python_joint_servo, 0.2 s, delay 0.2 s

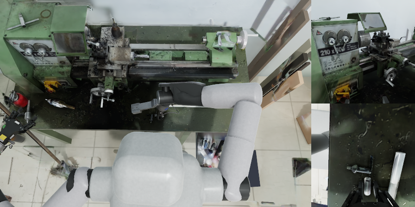R joints 92 19 -119 -99 61 51 24, 335 -3 12, -1 10 -99, 99 10 0, 20. L joints 66 43 -69 -89 -60 0 -72, 258 540 249, 85 -45 -25, -47 -88 0, 70. Camera 16 -3 1133, 32 1 -95, 2 -100 -1
right.servo_j([1.611, 0.334, -2.084, -1.720, 1.068, 0.884, 0.414])
right.gripper.move(0.020)
left.servo_j([1.158, 0.755, -1.212, -1.561, -1.043, 0.004, -1.264])
left.gripper.move(0.070)

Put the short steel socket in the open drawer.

right.servo_j([1.624, 0.345, -2.085, -1.735, 1.076, 0.881, 0.414])
right.gripper.move(0.000)
